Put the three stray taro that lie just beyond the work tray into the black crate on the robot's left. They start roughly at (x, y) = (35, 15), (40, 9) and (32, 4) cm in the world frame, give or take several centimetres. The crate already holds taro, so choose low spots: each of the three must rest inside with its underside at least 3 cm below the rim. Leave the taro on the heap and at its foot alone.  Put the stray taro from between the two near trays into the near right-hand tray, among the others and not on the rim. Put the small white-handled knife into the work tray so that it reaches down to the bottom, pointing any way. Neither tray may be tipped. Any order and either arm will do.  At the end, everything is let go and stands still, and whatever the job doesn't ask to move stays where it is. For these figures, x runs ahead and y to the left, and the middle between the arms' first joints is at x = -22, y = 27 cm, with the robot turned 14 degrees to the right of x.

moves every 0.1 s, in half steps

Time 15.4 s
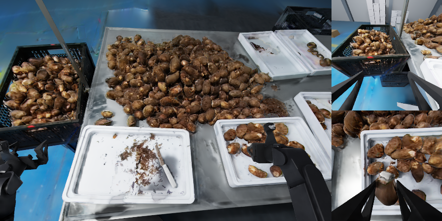C557 R609653304496590544600500510046e598592208 L392656308492536593600498509100e391667191

R586526459488480501500
R586576451486510505500
R545588462487516509500
R509576487497516514500
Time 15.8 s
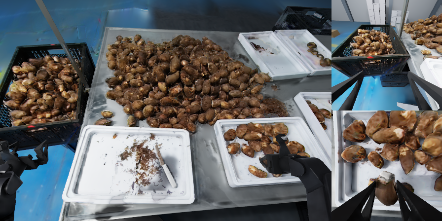C557 R622663296493593537600504508046e598594212 L392656308492536593600498509100e391667191

R494544505503508510500
R495528510503506506500
R500516504500504504514
R496508504500502502514
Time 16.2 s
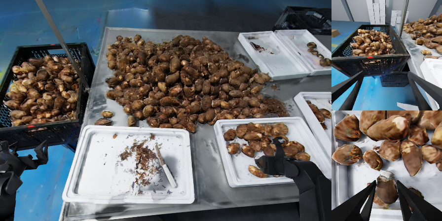C557 R622668297491592538600508504052e597598213 L392656308492536593600498509100e391667191

R496500506502500500510
R494500505
R492500503
R492500503
R494500503
R496500502
R496502502
R496502502
R496500502
hold
